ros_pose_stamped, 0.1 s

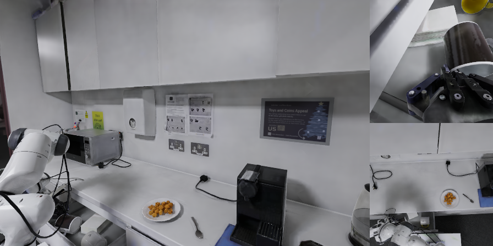R 305 391 -148, 40 -63 -66, -91 -37 -19, 8. Camera -102 -773 562, 80 58 -14, 58 -81 -1
pose: {position: {x: 0.3050, y: 0.3914, z: -0.1482}, orientation: {x: 0.735, y: -0.540, z: 0.381, w: 0.151}}
gripper: {position: 0.0081}

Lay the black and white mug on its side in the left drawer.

pose: {position: {x: 0.3093, y: 0.3922, z: -0.1481}, orientation: {x: 0.731, y: -0.542, z: 0.389, w: 0.143}}
gripper: {position: 0.0004}
